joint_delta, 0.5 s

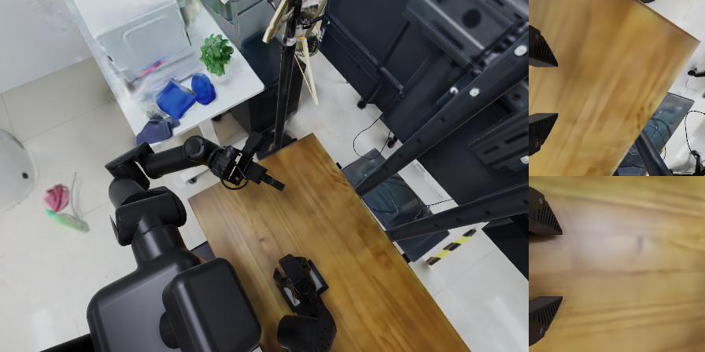R joints -22 -43 59 -143 7 77 53, 256 -26 -4, 0 43 -90, 100 0 0, 74. L joints 23 46 23 -139 137 40 72, 357 235 124, 46 -31 -83, 30 -83 47, 56. Camera 178 8 1012, 17 29 -94, 87 -50 0

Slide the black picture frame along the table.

R587366357512432349516501 L603475708513422556478522
